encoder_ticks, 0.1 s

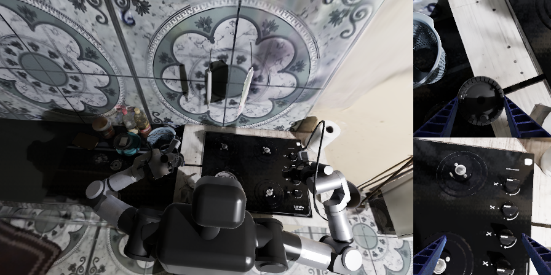R joints 6 -71 -40 -125 -81 87 -78, 357 -410 245, 57 9 -82, 17 -99 0, 103. L joints -37 66 -23 -133 54 82 47, 407 192 167, 54 -18 -82, -33 -95 -1, 64. Camera -98 5 1267, 51 3 -86, 8 -100 1
2119,1238,1598,627,1130,3035,1158,103,1632,2802,1782,531,2659,2986,2580,64

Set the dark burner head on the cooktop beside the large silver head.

2119,1238,1598,627,1130,3035,1158,103,1494,2710,1706,607,2701,3018,2674,50
